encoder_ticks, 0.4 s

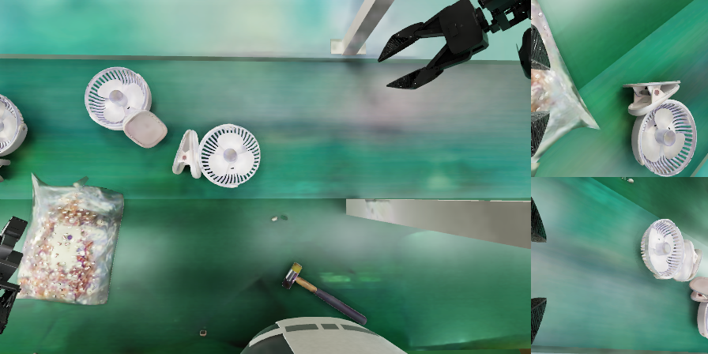R joints -63 -31 49 -49 -8 -4 96, 531 -172 200, -21 64 -74, 96 26 -5, 51. L joints 17 12 70 -125 106 85 75, 213 582 162, 39 43 -81, 78 -62 5, 37. Camera 278 92 782, 7 -3 -100, 0 -100 3
1332,1698,2605,1489,1958,1998,3140,51,2244,2181,2844,624,3260,3017,2901,37

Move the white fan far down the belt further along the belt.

1332,1698,2605,1489,1958,1998,3140,52,2482,2162,2817,622,3494,2969,2968,38
